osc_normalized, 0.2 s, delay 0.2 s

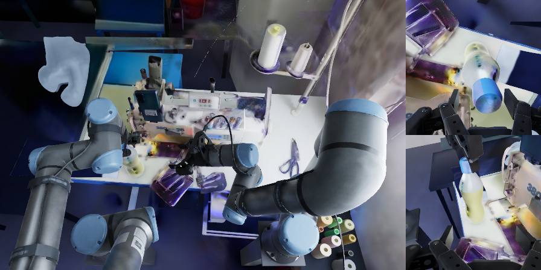R 279 82 217, 22 84 -50, 95 -31 -11, 87. L 313 273 235, 16 8 -98, -22 98 5, 66. Camera -125 -21 1065, 51 0 -86, 0 -100 1

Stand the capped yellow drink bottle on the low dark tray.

[-0.004, -0.324, 0.119, -0.112, 0.105, -0.058, -1.00, 0.007, 0.007, -0.005, 0.125, -0.277, 0.139, -0.51]
